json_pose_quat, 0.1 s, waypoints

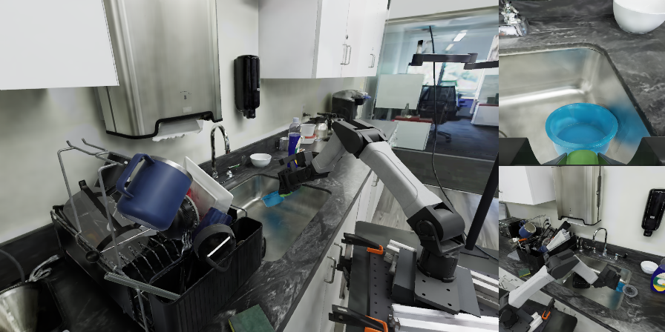R 535 -324 124, 84 -23 -50, -23 -97 5, 33. Camera 97 573 620, 53 -77 -35, -82 -57 -1
{"arm": {"position": [0.535, -0.324, 0.124], "rotation": [0.080, 0.861, -0.090, 0.494], "gripper": 0.033}}

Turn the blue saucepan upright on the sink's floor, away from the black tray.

{"arm": {"position": [0.515, -0.301, 0.076], "rotation": [0.056, 0.871, -0.094, 0.479], "gripper": 0.027}}
